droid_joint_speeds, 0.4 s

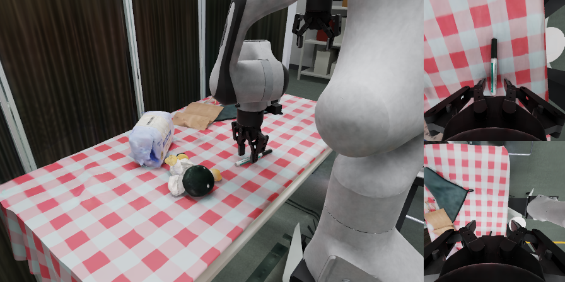R joints 0 -40 0 -154 -1 112 44, 322 -255 308, -3 -2 -100, -100 -1 3, 85. L joints -13 13 -14 -153 13 166 20, 356 44 33, 0 0 -100, -97 25 0, 46. Camera -57 703 493, 57 -67 -47, -77 -64 0

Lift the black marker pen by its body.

[0.00, 0.00, 0.00, 0.00, 0.00, 0.00, 0.00, 0.01, -0.04, 0.08, 0.05, 0.02, 0.05, 0.05, -0.06, 0.93]
